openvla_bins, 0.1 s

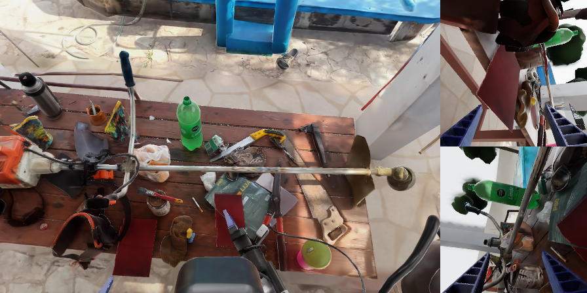R 30 255 1114, -37 -77 52, 25 45 86, 67. L -404 494 1096, 33 -73 60, 29 -53 -80, 82. Camera 1254, 1 -49 -87

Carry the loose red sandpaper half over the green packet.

125 134 125 127 121 132 163 128 131 132 126 134 122 201
